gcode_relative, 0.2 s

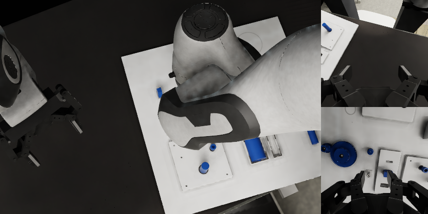R 437 -162 67, -1 0 -100, -100 2 1, 44. L 421 119 189, -46 -12 -88, -26 97 0, 85. Camera 168 33 1017, 28 -13 -95, -42 -91 0

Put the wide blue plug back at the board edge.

T1 G91 G1 X-8.3 Y3.5 Z-5.2 A0.2 B-0.2 C-1.4 S36.4
T2 G91 G1 X0.0 Y0.0 Z0.0 A0.0 B0.0 C0.0 S85.0
